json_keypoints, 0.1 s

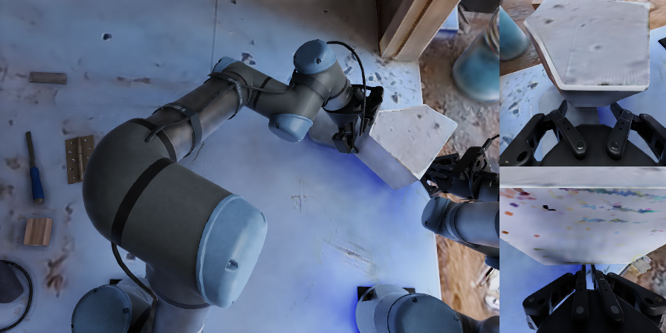R 363 -392 26, 46 59 -67, 78 -62 -1, 12. L 430 -243 69, -20 -51 -83, -93 36 0, 88. Camera 74 16 973, 29 2 -96, 3 -100 -1
{"right": {"points": [308.5, -462.5, 106.4, 351.0, -382.1, 26.5, 375.9, -402.0, 26.1]}, "left": {"points": [453.8, -181.4, 169.1, 380.1, -223.5, 68.8, 480.3, -262.7, 69.2]}}

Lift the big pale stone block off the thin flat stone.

{"right": {"points": [302.8, -467.3, 109.6, 347.1, -386.4, 31.2, 371.9, -406.5, 31.0]}, "left": {"points": [443.8, -192.6, 171.5, 369.6, -234.8, 71.5, 469.2, -275.4, 72.6]}}
